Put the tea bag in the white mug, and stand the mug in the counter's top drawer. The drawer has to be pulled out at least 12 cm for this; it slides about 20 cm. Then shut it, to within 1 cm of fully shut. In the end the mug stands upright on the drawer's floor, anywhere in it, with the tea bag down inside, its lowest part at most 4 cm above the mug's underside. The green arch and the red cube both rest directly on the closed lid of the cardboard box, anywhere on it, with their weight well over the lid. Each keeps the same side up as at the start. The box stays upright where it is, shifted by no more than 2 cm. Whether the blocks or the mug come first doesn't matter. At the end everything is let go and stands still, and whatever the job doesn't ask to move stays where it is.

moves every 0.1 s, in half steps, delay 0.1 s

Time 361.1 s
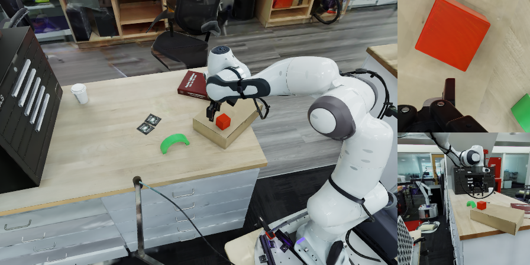C549 R513721466499600503461502408070e592621380

R384550478493426498500
R376556480493426498500
R371560481493428498500
R368560483494428499500
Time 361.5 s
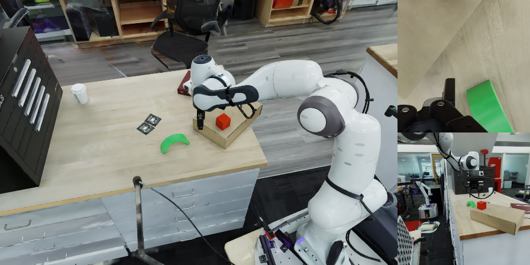C549 R497728460500600502498502400070e586626386

R372556485494430499500
R377554489494432499500
R396544492496444498500
R411536495495454497500
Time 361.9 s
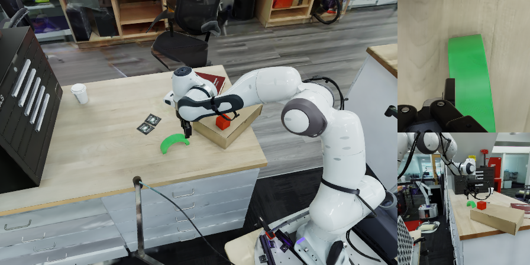C549 R479737455499600502533502405070e577636392

R436524500495470497500
R453512505495484497500
R472502510496492498500
R486496511496494498500
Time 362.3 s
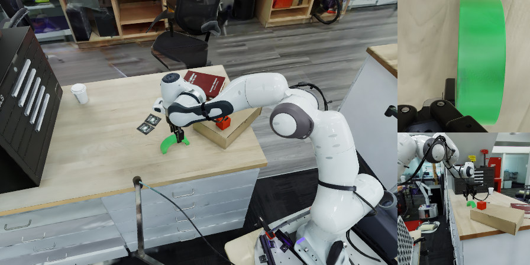C549 R469742454500600502546502411070e571643395

R493494511496496498500
R496492508496496498500
R498494507
R499494506
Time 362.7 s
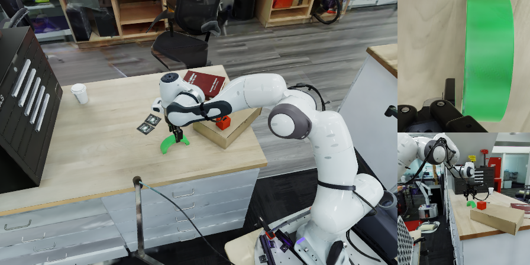C549 R468742454499600502547502412070e570644396

R497496505
R497498503
R496500501
hold
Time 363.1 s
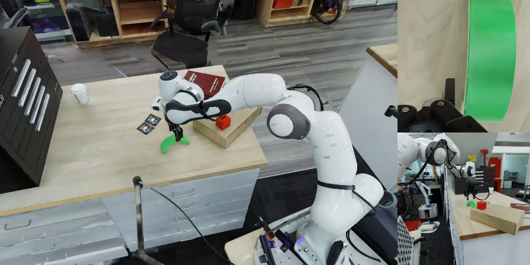C549 R468742455500600501548500412070e569645397

hold
hold
hold
hold
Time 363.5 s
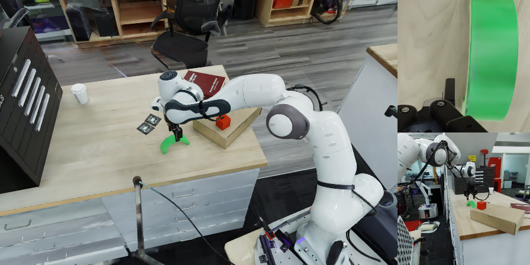C549 R468742455500600500548500412070e569646397

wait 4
R500518503
R496538508
R496550508
R495556509
R492544512
R490530513
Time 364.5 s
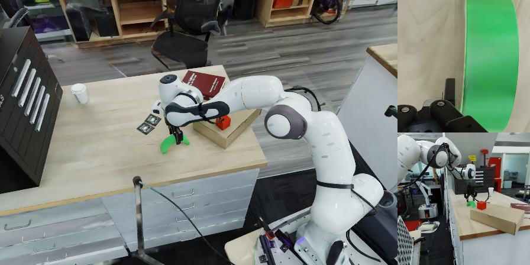C549 R469748454501600498548498412070e568648398

R489516514505502503460
R489508514505502503460
R489506514505502503460
R490506513505502503460
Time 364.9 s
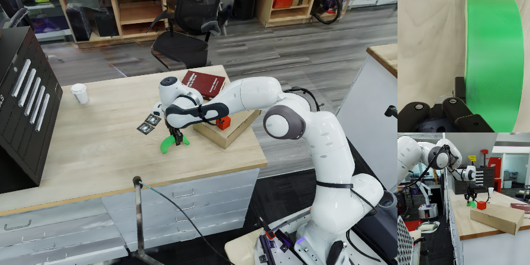C549 R468750455501600498548497412051e568649399

R492508512504502502460
R492508509504502502460
R493508508504502502460
R494508505503502500460
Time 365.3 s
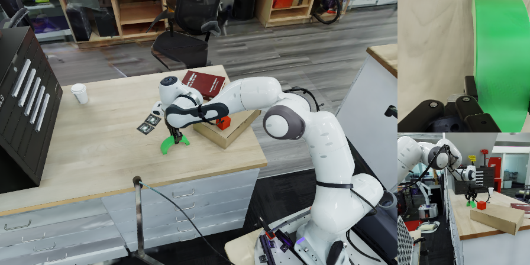C549 R468749456500600499548499412041e568649399

R497508503
R498508501
R500508500
R500508500
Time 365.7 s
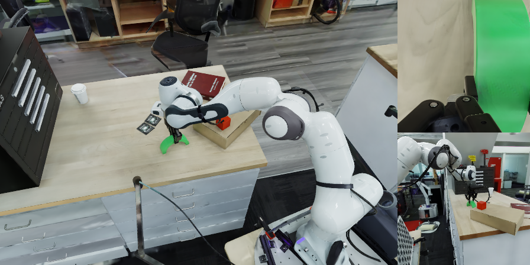C549 R467749456500600500548500412041e567650398

R500474500
R500440500
R508388507500494500490
R519342508499488498490
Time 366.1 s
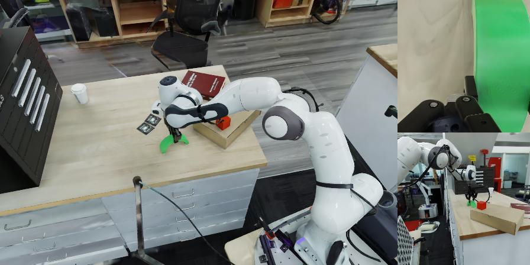C549 R467748457500600501547501412041e568649398

R553322521497480497490
R582320534495476497490
R617360552493476498490
R637402564492476499490
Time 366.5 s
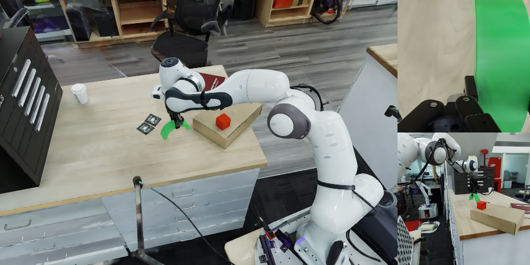C549 R471728465500600504552504415041e571645397

R649448570489476499490
R653478564489476499490
R652496557489476499490
R645498555492476499490
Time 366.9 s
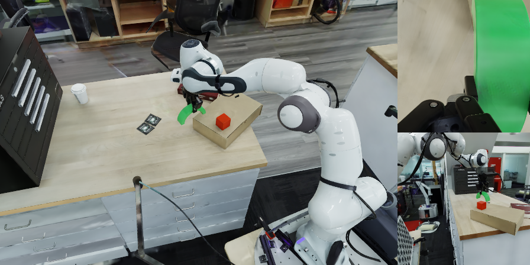C549 R492722482500600504559503420041e580641400

R627498546493476501490
R611496539494478502490
R579498518494484502490
R554502503495488504490
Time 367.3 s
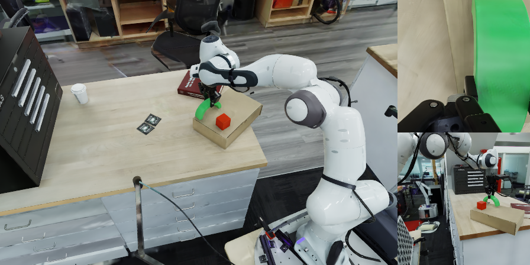C549 R511726495502600502565500424041e587641404

R524496485495490504490
R508490475495492504490
R503484472495492504490
R503484472495492504490
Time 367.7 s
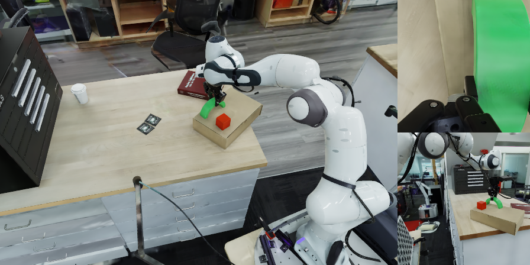C549 R515728498502600502567501425041e589641405

R503484472495494504490
R503484472494494502490
R507484474494494502490
R509484480
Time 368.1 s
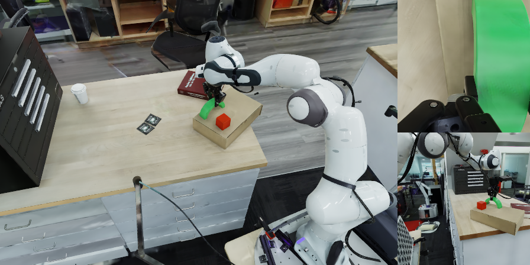C549 R515728497500600501568500427041e589640404

R510486487
R509488492
R505494496
hold
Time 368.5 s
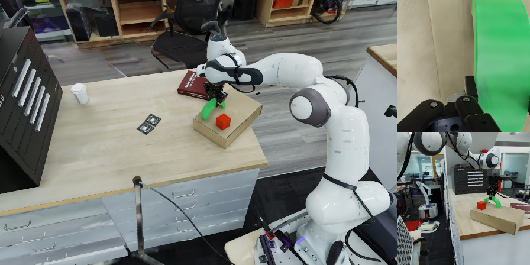C549 R516726495500600500569500428041e590638403

hold
hold
hold
hold
hold
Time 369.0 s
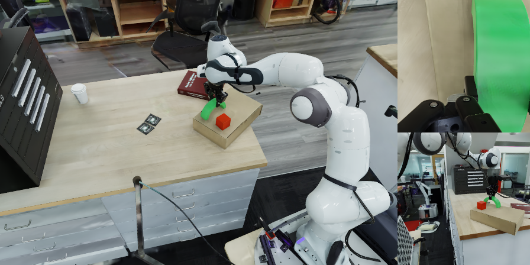C549 R516726494500600500569500428041e591638402

hold
R497500503
R497500503
R498512504
R498522504
R498522504500502500523
R497520505503502500523
R497512505503502500523
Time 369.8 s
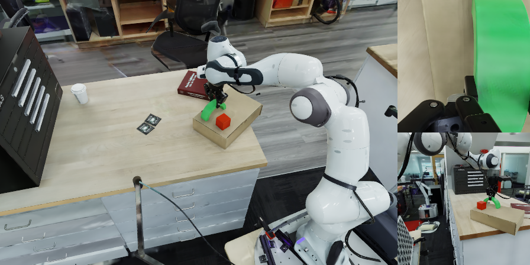C549 R516727494500600498569499428045e591638403

R495508507503502500516
R496508508503502500507
R496508508
R496508508
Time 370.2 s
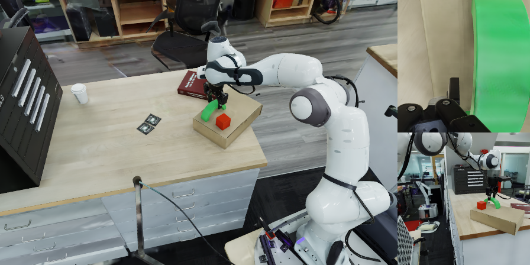C549 R516728494501600498569498428064e591638403

R496506508
R498504507
R498502504
hold
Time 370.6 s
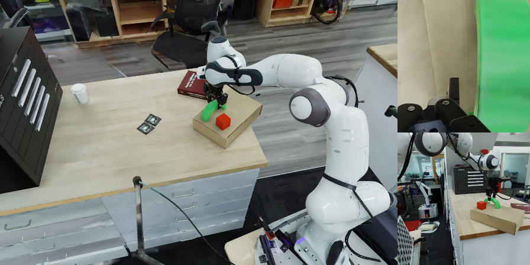C549 R516729494500600499569499428064e590639403

hold
R501464502
R500428500
R502396499
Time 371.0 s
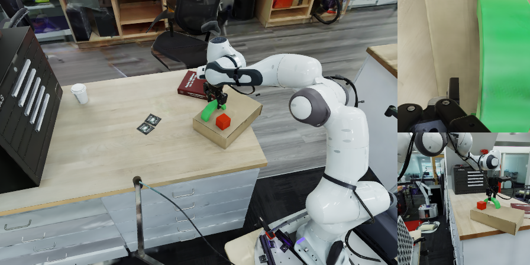C549 R516728495500600500568500427064e590639403

R505374493
R506386488
R505408483
R503446482494496499500
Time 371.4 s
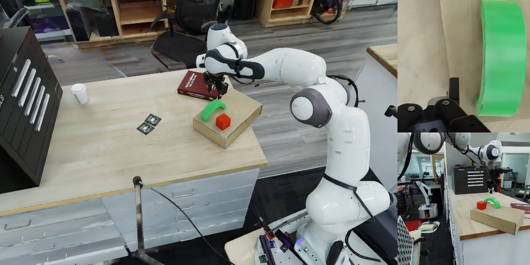C549 R516713497500600503568502427064e590637401

R502472480493496501500
R502488480493496501500
R502490480493496501500
R502490480493496501500
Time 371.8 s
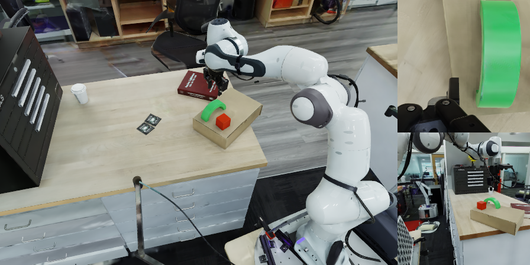C549 R516709497500600503568502426064e590636400

R502490480493496501500
R502490483493496501500
R501490489
R502492496
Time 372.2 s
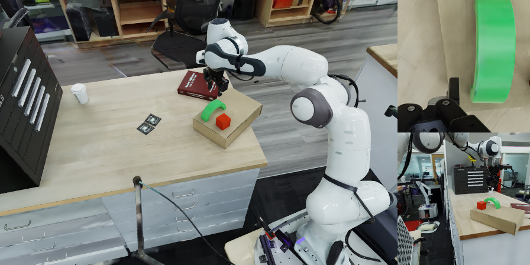C549 R516708495500600501568500427064e590636400

R502494499
hold
hold
hold
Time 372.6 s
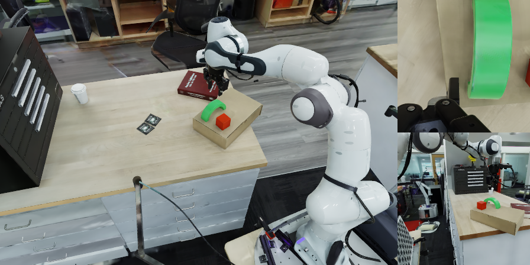C549 R516707494500600500569500428064e590636400

hold
hold
hold
hold
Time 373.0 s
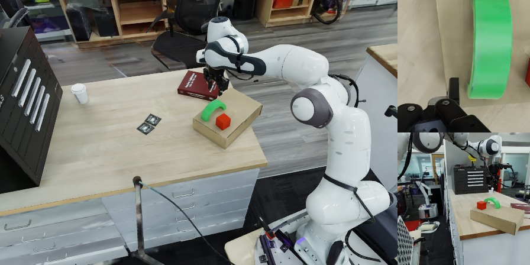C549 R516707494500600500569500428064e590636400

hold
hold
hold
hold
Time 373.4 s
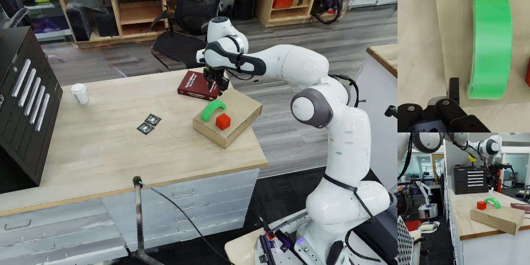C549 R516707494500600500569500428064e590636400

hold
hold
hold
hold
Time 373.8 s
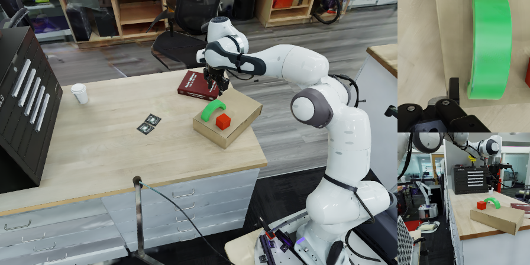C549 R516707494500600500569500428064e590636400

done
